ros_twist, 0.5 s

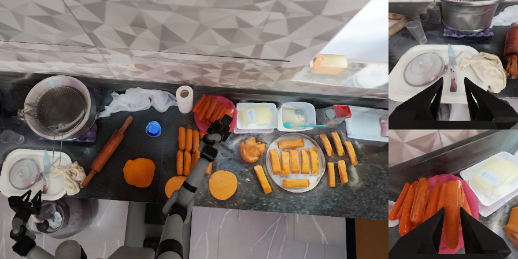R 631 -365 78, 72 -27 -64, -42 -90 -10, 33. L 242 488 94, 85 2 -53, 2 -100 0, 44. Camera 347 -238 1289, 19 1 -98, 6 -100 0

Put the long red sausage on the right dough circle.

right_twist: {linear: {x: 0.003, y: 0.000, z: 0.006}, angular: {x: 0.00, y: -0.01, z: 0.00}}
right_gripper: {position: 0.022}
left_twist: {linear: {x: 0.000, y: 0.001, z: 0.000}, angular: {x: 0.00, y: 0.00, z: 0.01}}
left_gripper: {position: 0.045}
